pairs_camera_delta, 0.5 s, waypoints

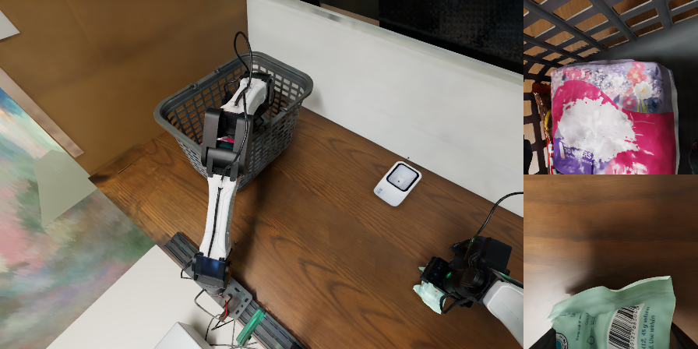R 471 282 673, 20 31 93, 78 52 -34, 59. L -111 -137 845, -58 36 73, 73 -16 66, 96. Camera 755, 0 -56 -83

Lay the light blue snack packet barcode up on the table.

R: position x=+4 y=+11 z=+4 rotation rx=-0.9 ry=+0.1 rz=+0.4 grip=-6 | L: position x=-5 y=+14 z=+11 rotation rx=-2.0 ry=-3.2 rz=+1.3 grip=+1
